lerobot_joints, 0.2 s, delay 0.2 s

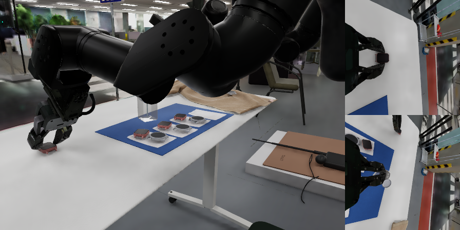R joints -33 -7 29 -99 -70 69 -61, 544 4 127, 63 16 -76, 24 -97 -1, 3. L joints -23 28 -5 -84 25 61 -4, 595 358 16, 64 -4 -77, -7 -100 0, 39. Camera -59 667 306, 57 -76 -30, -80 -60 0
{"right_j1.pos": -32.5, "right_j2.pos": -6.7, "right_j3.pos": 28.9, "right_j4.pos": -99.0, "right_j5.pos": -70.5, "right_j6.pos": 69.3, "right_j7.pos": -60.8, "right_grip.pos": 3, "left_j1.pos": -23.5, "left_j2.pos": 27.5, "left_j3.pos": -5.0, "left_j4.pos": -84.3, "left_j5.pos": 24.6, "left_j6.pos": 60.8, "left_j7.pos": -3.6, "left_grip.pos": 41}

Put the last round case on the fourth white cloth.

{"right_j1.pos": -33.5, "right_j2.pos": -11.1, "right_j3.pos": 26.5, "right_j4.pos": -102.7, "right_j5.pos": -83.0, "right_j6.pos": 71.4, "right_j7.pos": -69.7, "right_grip.pos": 47, "left_j1.pos": -21.0, "left_j2.pos": 28.6, "left_j3.pos": -3.7, "left_j4.pos": -95.1, "left_j5.pos": 27.1, "left_j6.pos": 68.4, "left_j7.pos": -2.9, "left_grip.pos": 29}
